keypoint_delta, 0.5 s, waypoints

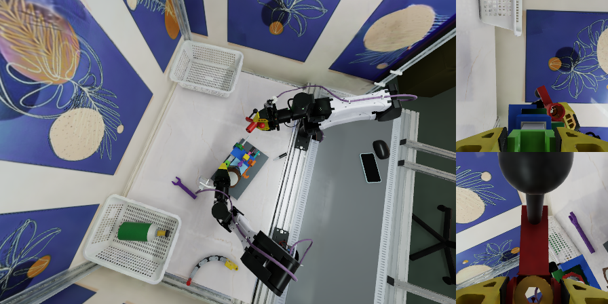R 116 655 283, -95 27 -14, 30 90 -32, 28. L -21 694 103, 7 0 100, -3 -100 0, 28. Camera 847, -1 97 23, 100 1 0

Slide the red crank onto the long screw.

R503518500516550486503498504 L500500500501528500499472500
